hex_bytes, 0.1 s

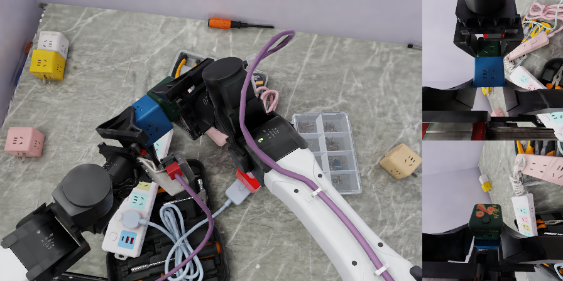R -81 559 255, -57 57 59, 36 82 -44, 58. L -129 554 205, 43 29 86, 35 82 -45, 60. Camera 787, 0 95 30, 100 0 0

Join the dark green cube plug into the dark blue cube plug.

800800800800800800804809801805800800800818
